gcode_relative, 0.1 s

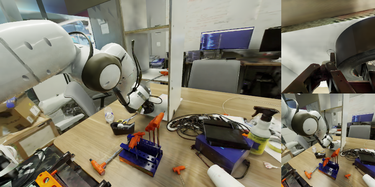R 817 73 47, 54 -14 -83, 22 97 -2, 31. Camera 134 -344 553, 73 54 -42, 56 -82 -8

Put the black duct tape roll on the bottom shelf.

G91 G1 X0.0 Y0.0 Z0.0 A0.0 B0.0 C0.0 S0.0
